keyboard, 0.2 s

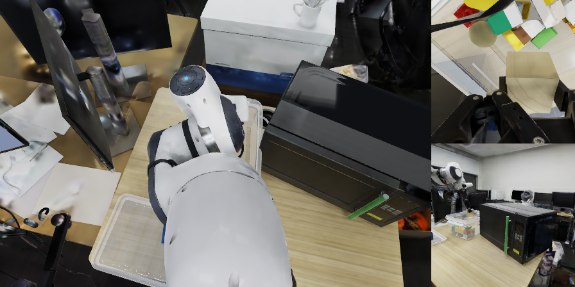R 34 701 394, 24 95 18, -73 6 68, 52. Camera 889, 0 88 48, 100 0 0

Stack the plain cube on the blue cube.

> a9 r9 s14 q2 x40
